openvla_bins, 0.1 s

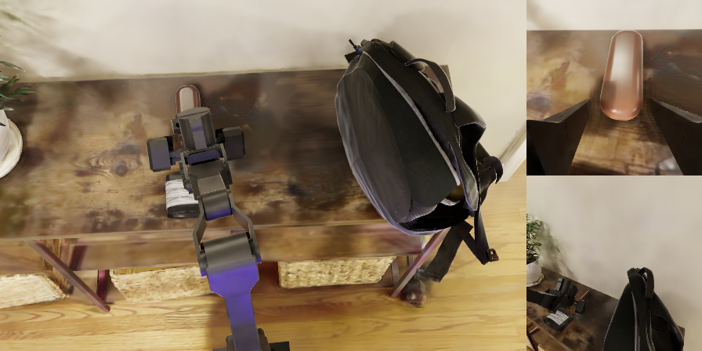R -147 -74 1332, -25 -33 91, 97 -16 21, 70. Camera 1530, 0 -40 -92

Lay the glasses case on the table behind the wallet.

128 127 128 128 128 128 200
